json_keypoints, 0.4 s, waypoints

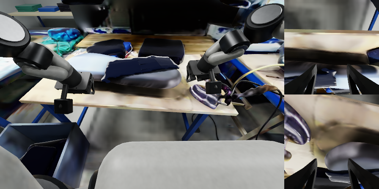R 433 -170 186, 33 3 -94, -10 99 0, 47. L 363 275 189, 34 -2 -94, 7 100 0, 47. Base. Camera 62 58 492, 68 0 -73, -1 -100 -1
{"right": {"points": [393.2, -173.6, 299.1, 436.5, -203.3, 186.1, 429.8, -136.8, 185.8]}, "left": {"points": [321.7, 278.0, 301.3, 365.1, 308.7, 188.6, 360.7, 241.9, 188.6]}, "base": [0.0, 0.0, 0.000]}

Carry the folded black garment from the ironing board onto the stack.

{"right": {"points": [393.9, -173.8, 299.3, 436.2, -203.5, 186.0, 429.9, -137.6, 185.8]}, "left": {"points": [322.1, 278.5, 301.2, 365.0, 308.0, 188.1, 360.5, 241.8, 188.6]}, "base": [18.7, -4.5, 0.011]}
